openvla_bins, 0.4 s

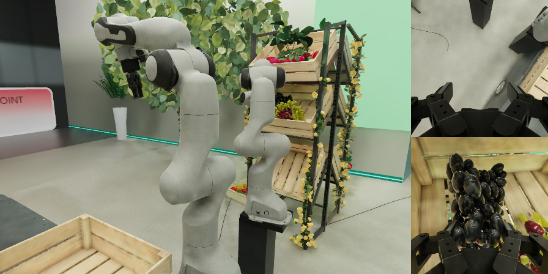R 507 -223 1813, 82 9 56, 54 22 -82, 58. L -293 -180 1106, 21 95 21, 3 21 -98, 78. Camera 625, 0 -98 -20

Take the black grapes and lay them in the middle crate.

128 128 128 129 128 127 231 128 128 128 128 128 128 236
